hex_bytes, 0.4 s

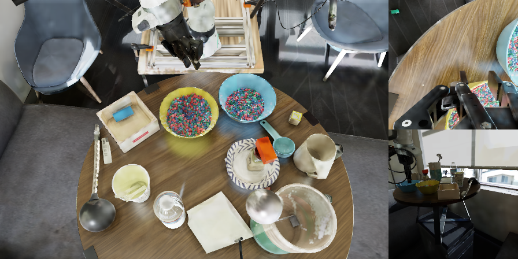R -9 597 518, 36 92 -13, 78 -37 -49, 34. Camera 719, 0 89 45, 100 0 0

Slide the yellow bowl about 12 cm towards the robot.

53C6C678C7506739D99CE
